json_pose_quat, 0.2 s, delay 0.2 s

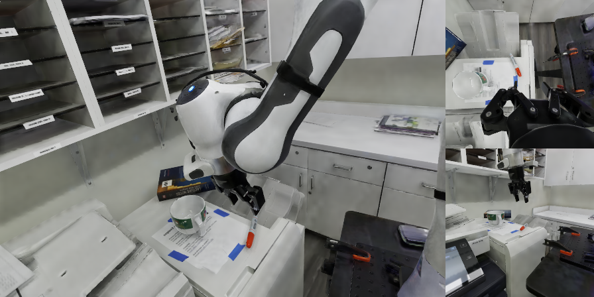R 410 -24 188, -7 -30 -95, -97 23 0, 68. Camera 174 408 606, 49 -75 -45, -86 -49 -13
{"arm": {"position": [0.410, -0.024, 0.188], "rotation": [0.123, 0.612, -0.776, 0.095], "gripper": 0.068}}

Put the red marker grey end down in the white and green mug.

{"arm": {"position": [0.443, -0.049, 0.148], "rotation": [0.116, 0.709, -0.685, 0.121]}}
